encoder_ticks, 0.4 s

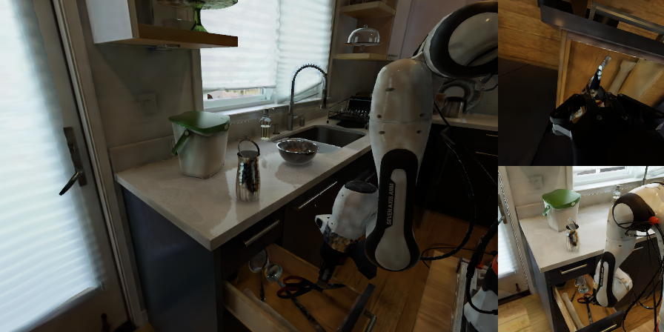R joints 17 27 -3 -159 -4 196 5, 377 97 -182, 16 4 -99, -21 98 1, 22. Camera 167 664 419, 62 -69 -37, -74 -67 1
2242,2355,2012,241,2007,4281,2109,22

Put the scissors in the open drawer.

2246,2483,2016,290,2005,4367,2107,0
